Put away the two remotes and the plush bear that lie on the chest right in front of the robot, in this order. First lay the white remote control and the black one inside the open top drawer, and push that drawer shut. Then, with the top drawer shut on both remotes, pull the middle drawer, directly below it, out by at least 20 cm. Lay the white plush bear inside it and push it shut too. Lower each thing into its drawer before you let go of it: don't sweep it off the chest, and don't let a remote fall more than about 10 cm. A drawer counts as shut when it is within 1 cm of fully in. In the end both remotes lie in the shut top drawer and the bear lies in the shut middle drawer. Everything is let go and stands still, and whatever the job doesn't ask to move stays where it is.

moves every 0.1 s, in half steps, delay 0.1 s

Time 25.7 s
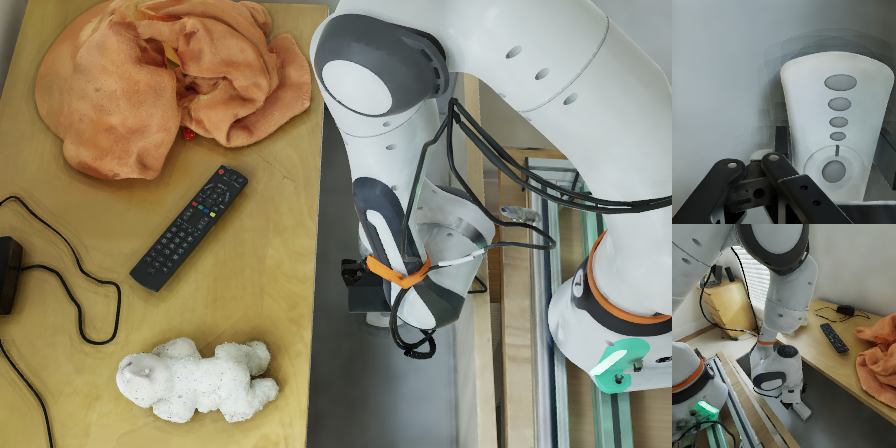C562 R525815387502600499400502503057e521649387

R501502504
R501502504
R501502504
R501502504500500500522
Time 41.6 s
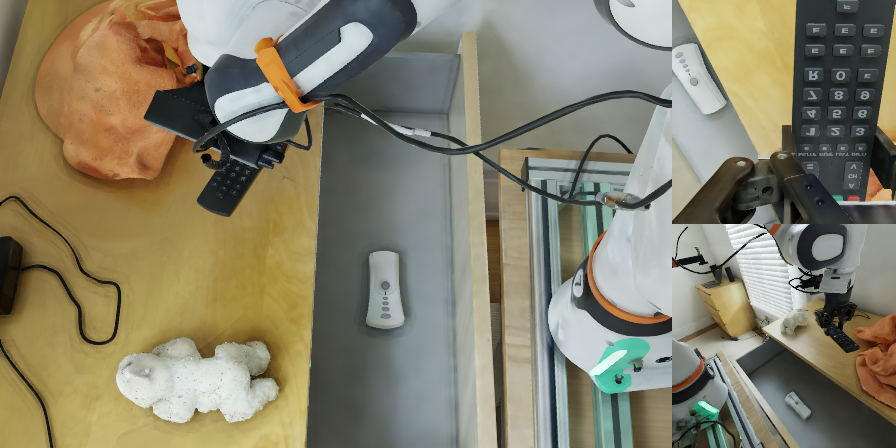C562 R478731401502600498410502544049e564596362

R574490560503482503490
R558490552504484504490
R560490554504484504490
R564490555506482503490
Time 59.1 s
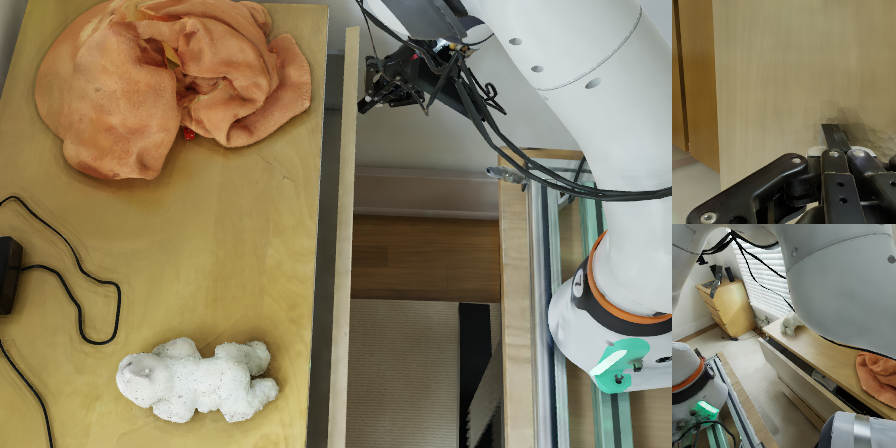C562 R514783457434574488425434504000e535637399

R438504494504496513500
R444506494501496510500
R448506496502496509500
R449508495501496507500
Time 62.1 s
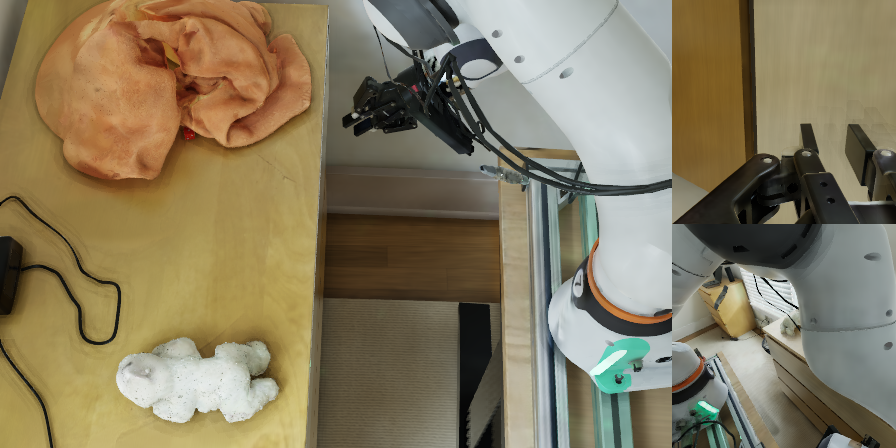C562 R511798457423564492436423504026e536652408

R503626506506500519512
R503620506506500519512
R507598502505498514505
R506588500505498512511
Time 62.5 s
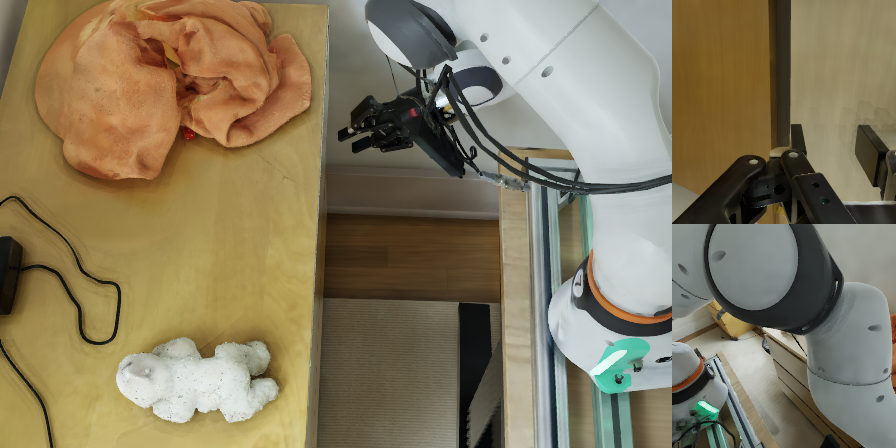C562 R509811459419558494442419504038e538666413

R507578499505498512511
R504572496505498512511
R507568493505498512500
R509564492505498509500
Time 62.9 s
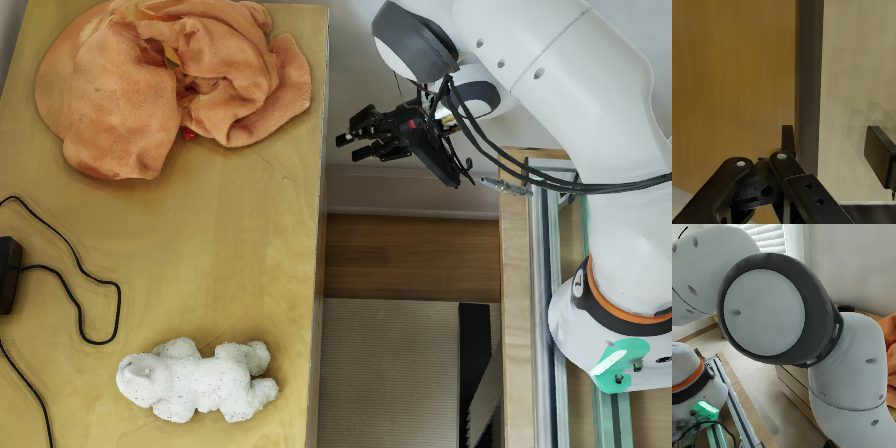C562 R508819460417555495445417503049e540674415

R510558491505498509500
R512554489505498509500
R512550489505498509500e526554514
R513550488504500507500e529552514
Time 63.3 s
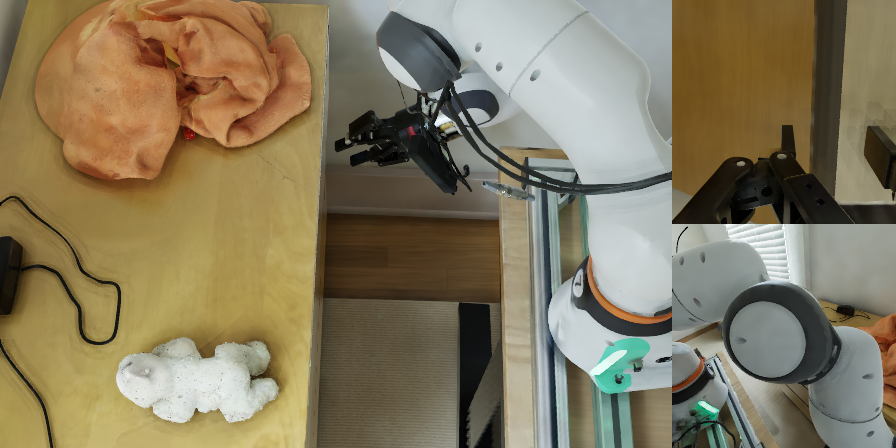C562 R508823461415553496447415503049e541679416

R513548488504500507500
R518544487504498504500
R516540485
R516536482
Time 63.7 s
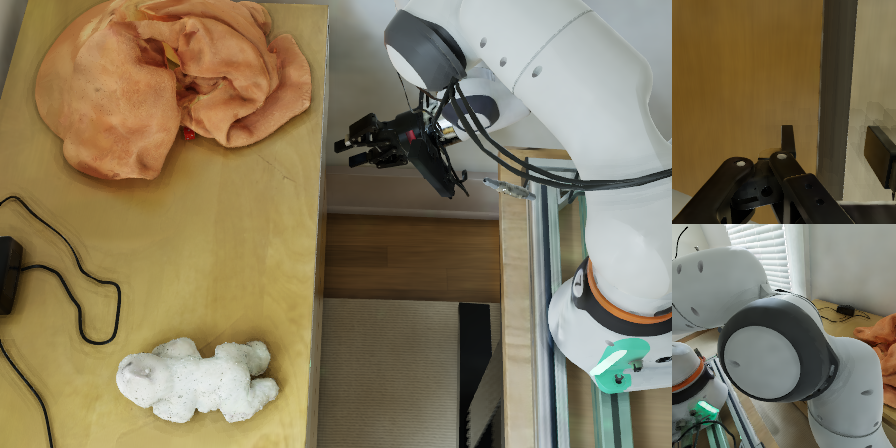C562 R508825461414550498449414503049e544682418

R514534479
R515534478
R517536477
R515532481
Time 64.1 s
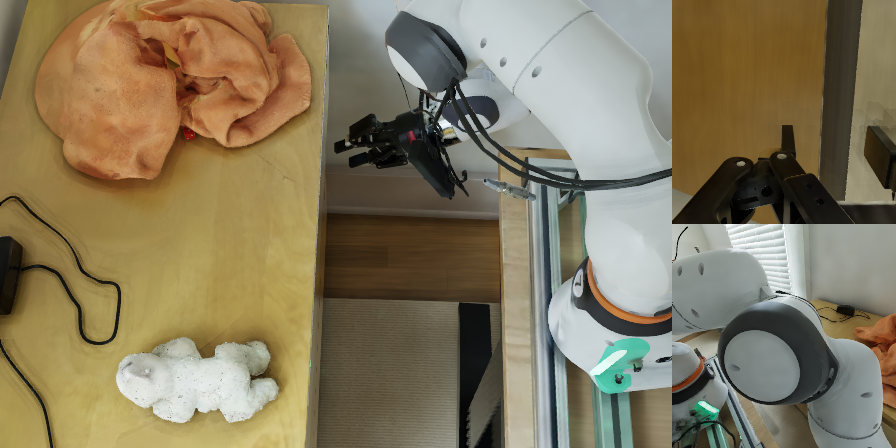C562 R508826461414551497449414502049e544683418

R510522488
R503508497
R498498504
R497492506
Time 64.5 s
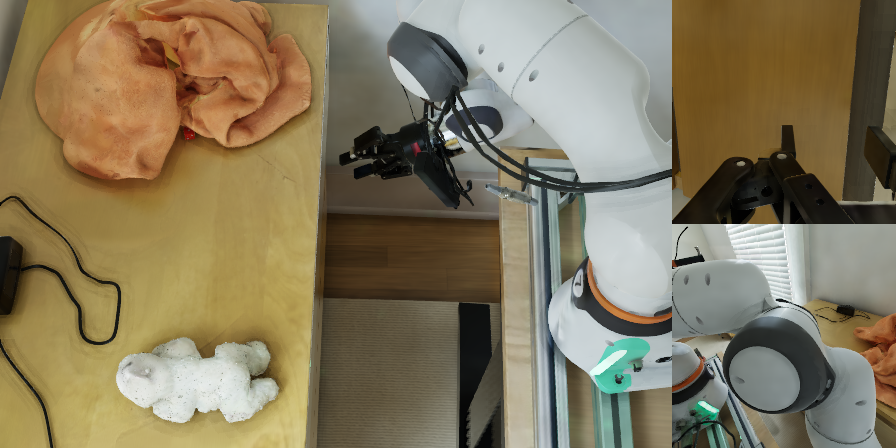C562 R510830458414551496449414501049e545686418

R497492506
R500494503
R500496500
R501496499
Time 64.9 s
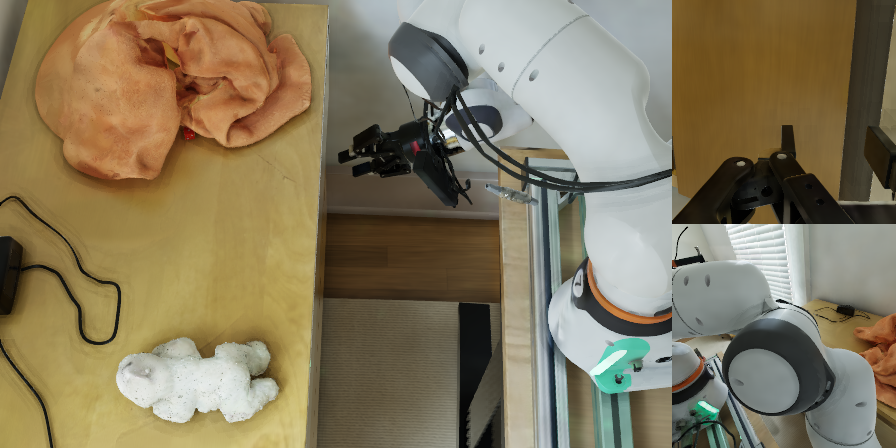C562 R509830459413550496450413501049e545687418

R501496499
R501496499
R501496499
R501496499
R501496499
R501496499
R501496499
R501496499
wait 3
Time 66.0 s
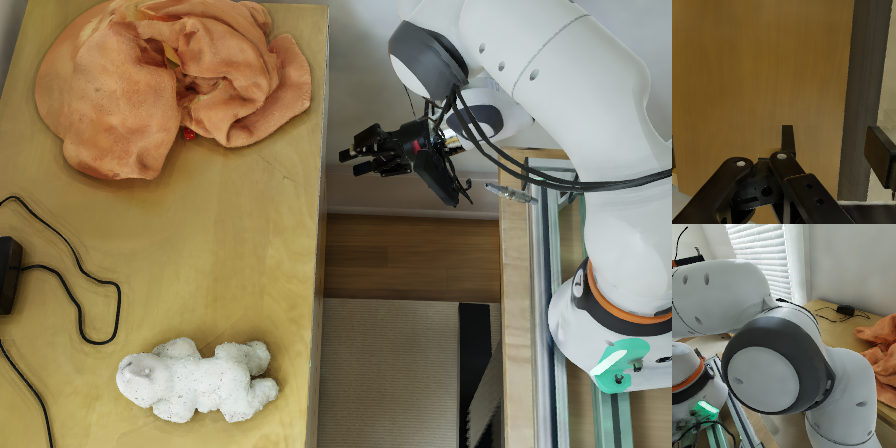C562 R510829459413550497450413501049e545686418

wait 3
R493506498
R490510498
R483516499
R476522500
R469526501
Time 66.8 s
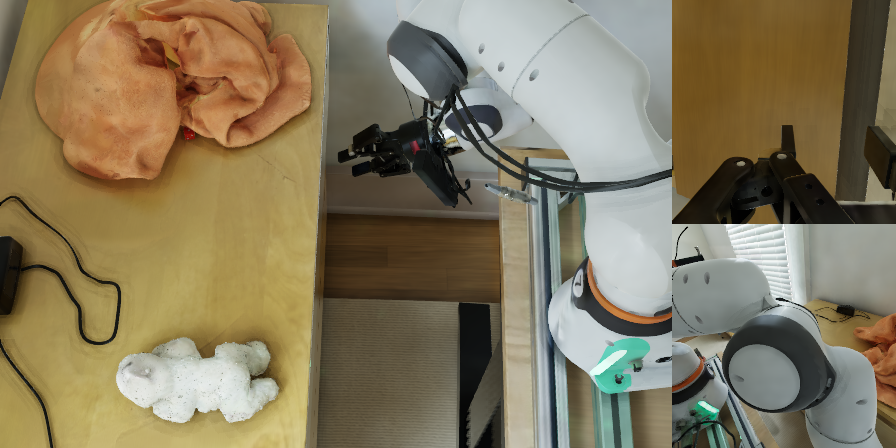C562 R509829459413550497450413501049e544686418

R467532503e510526502
R466538504e513530502
R469542507
R471542510
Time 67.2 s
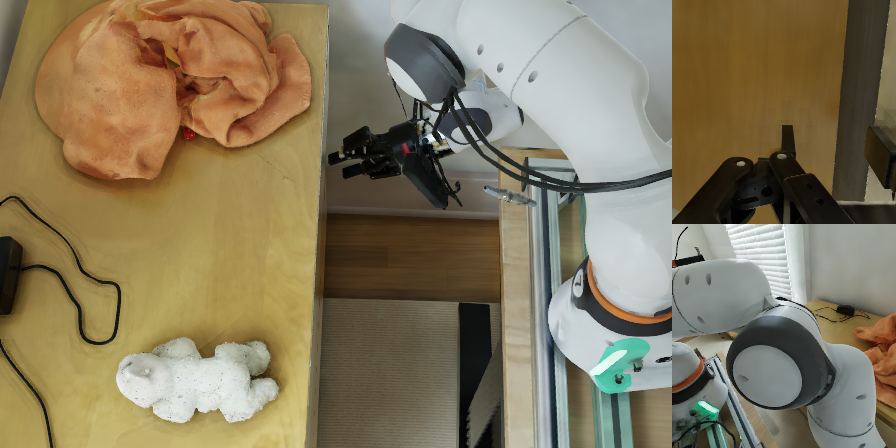C562 R504830458413550496450413500049e544687417

R470540511
R464538511
R460536512
R465538513e524540505
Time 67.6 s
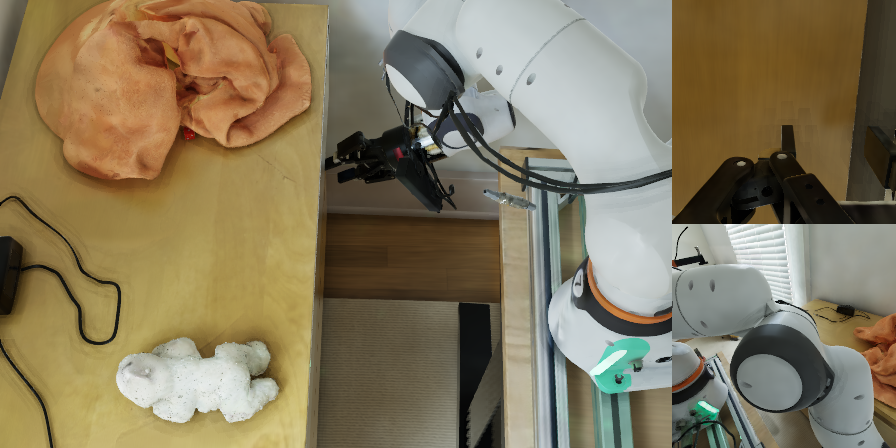C562 R502833458414551496449414500049e544689417

R472542514e528544507
R492540515497502497500
R513538515496500496500
R539532513495496488500
